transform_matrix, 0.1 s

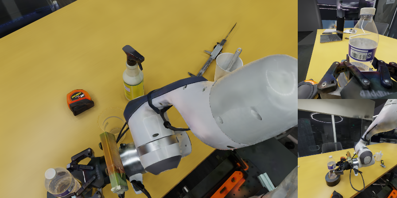R 391 436 115, 32 93 -17, 95 -33 0, 62. Camera 128 352 829, 41 -31 -86, -60 -80 0
matrix: 0.051 0.945 0.323 0.391 0.158 -0.327 0.932 0.436 0.986 0.004 -0.165 0.115; gripper: 0.062

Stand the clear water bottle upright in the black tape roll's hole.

matrix: 0.047 0.945 0.324 0.392 0.155 -0.328 0.932 0.436 0.987 0.006 -0.162 0.097; gripper: 0.021
